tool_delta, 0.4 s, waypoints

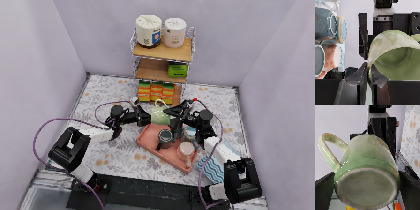R 60 708 420, -88 2 47, 0 100 -3, 90. L 4 752 427, 97 2 26, 2 -100 2, 5. Camera 968, 2 83 56, 100 -3 0

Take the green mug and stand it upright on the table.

R516503451476498485500 L531488415523501511495
